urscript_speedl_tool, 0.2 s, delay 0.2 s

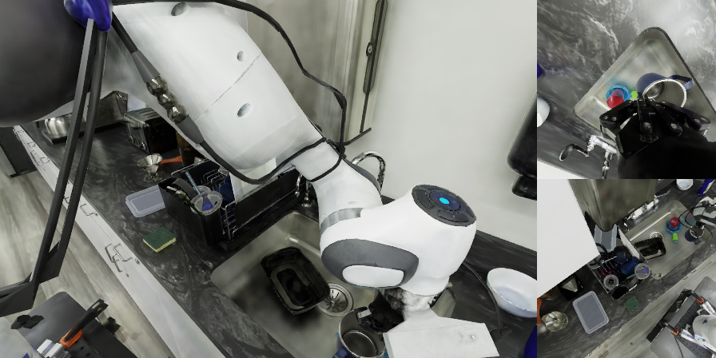R 211 527 288, 5 99 12, -100 5 -4, 5. Camera 742, -1 51 86, 100 3 0

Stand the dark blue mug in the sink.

speedl(in_tool([-0.005, -0.002, -0.004, 0.00, 0.00, -0.01]), a=5)
rq_move(255)
